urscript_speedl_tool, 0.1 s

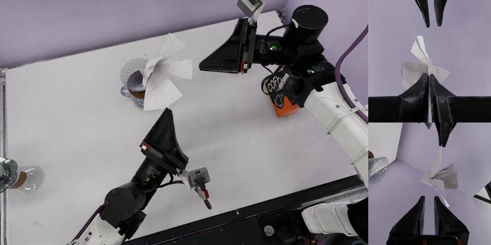R 43 429 278, -99 4 12, -9 -89 -45, 15. L -31 460 172, 55 -30 78, 3 94 34, 0. Camera 781, 0 95 32, 100 0 0

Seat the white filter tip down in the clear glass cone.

speedl(in_tool([0.003, 0.055, -0.005, 0.17, 0.03, -0.48]), a=5) # right
rq_move(209) # right
speedl(in_tool([0.000, 0.000, 0.000, 0.00, 0.00, 0.00]), a=5) # left
rq_move(255) # left
